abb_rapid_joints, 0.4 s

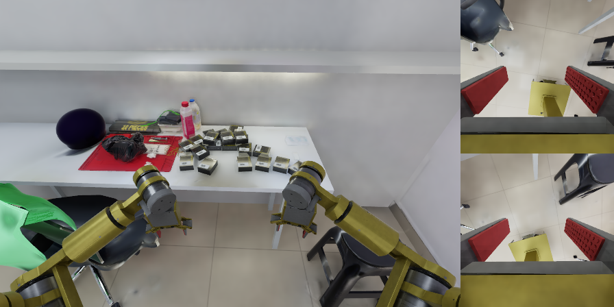R joints -60 96 -141 84 13 -105 -111, 502 -210 84, 14 -4 -99, -28 -96 0, 83. L joints -117 -95 140 -90 -10 106 -59, 491 216 83, 15 2 -99, 13 -99 0, 83. Torso joints 375. Base. Camera 60 -3 805, 78 2 -63, 1 -100 -1
T_ROB_R: MoveAbsJ [-59.7,96.0,-141.4,84.3,12.6,-104.6,-110.8], vmax, fine, tool0;
T_ROB_R: g_MoveTo 83.0;
T_ROB_L: MoveAbsJ [-116.9,-94.9,140.0,-90.0,-10.3,106.0,-59.5], vmax, fine, tool0;
T_ROB_L: g_MoveTo 83.0;
Set_torso [375.0];
Set_base [0.0,0.0,0.0];

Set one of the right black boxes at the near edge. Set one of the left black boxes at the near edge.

Set_base [19.9,1.3,0.0];
